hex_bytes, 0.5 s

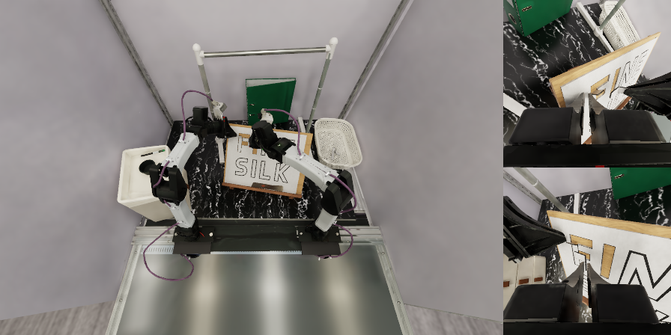R -17 688 563, -35 48 81, 91 38 17, 2. L -105 705 619, 77 43 48, 64 -48 -60, 4. Camera 959, -2 86 51, 100 2 0

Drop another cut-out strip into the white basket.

81EC5E4756717936FDFFF8048027FE800800800F2C
